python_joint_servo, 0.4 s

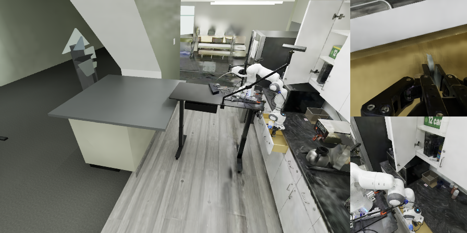R joints -30 98 1 -83 0 176 -21, 386 -209 -122, -8 6 -100, 17 98 4, 14. Camera -323 -2318 1355, -24 81 -54, 96 28 0
arm.servo_j([-0.515, 1.713, 0.017, -1.451, -0.002, 3.075, -0.369])
arm.gripper.move(0.014)

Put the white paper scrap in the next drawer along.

arm.servo_j([-0.517, 1.738, 0.024, -1.415, -0.015, 3.067, -0.386])
arm.gripper.move(0.000)
